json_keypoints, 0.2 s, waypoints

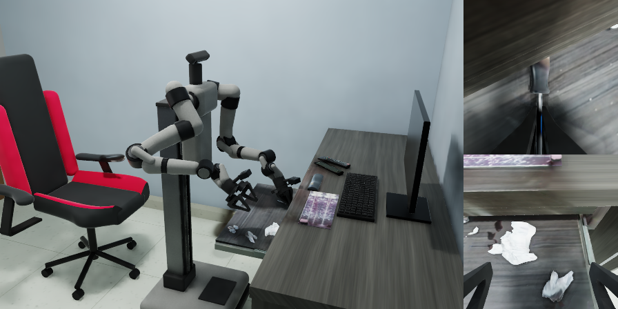R 398 -302 138, 84 -3 -54, -3 -100 1, 89. L 496 -11 15, 54 -28 -80, -45 -89 1, 5. Base. Camera 824 -1692 877, -32 88 -34, 94 34 0
{"right": {"points": [297.2, -298.4, 202.5, 399.9, -247.4, 137.6, 396.5, -356.3, 138.2]}, "left": {"points": [431.7, 21.9, 110.4, 490.4, -22.5, 14.9, 501.6, -0.4, 14.7]}, "base": [0.0, 0.0, 0.000]}

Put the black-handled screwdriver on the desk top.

{"right": {"points": [297.4, -298.4, 202.6, 400.2, -247.4, 137.8, 396.8, -356.3, 138.3]}, "left": {"points": [428.5, 25.2, 113.4, 489.2, -17.1, 18.3, 498.2, 0.8, 18.2]}}
